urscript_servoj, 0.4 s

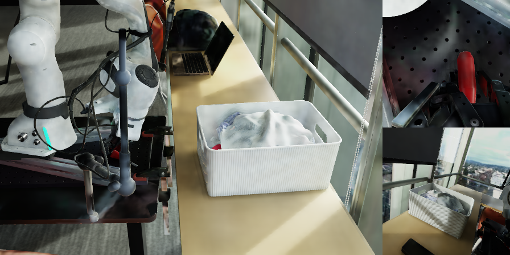R joints 7 12 -15 -167 31 149 -3, 184 -7 41, -40 28 -87, 59 81 -1, 39. Camera 473 -1150 742, -3 88 -47, 100 3 0
servoj([0.1221, 0.2159, -0.2552, -2.9152, 0.5431, 2.5930, -0.0506])
rq_move(142)

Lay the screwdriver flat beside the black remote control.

servoj([0.1149, 0.2085, -0.2523, -2.9215, 0.5465, 2.5990, -0.0587])
rq_move(254)
